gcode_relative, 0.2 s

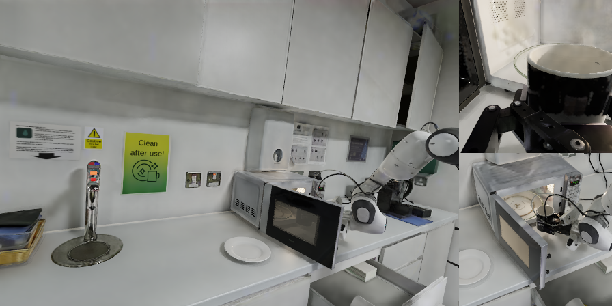R 626 47 101, 89 43 -15, 44 -90 -2, 80. Camera -116 964 474, 86 -51 -9, -50 -86 11

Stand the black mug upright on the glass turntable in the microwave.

G91 G1 X12.4 Y10.1 Z3.7 A0.3 B0.0 C-2.6 S39.4
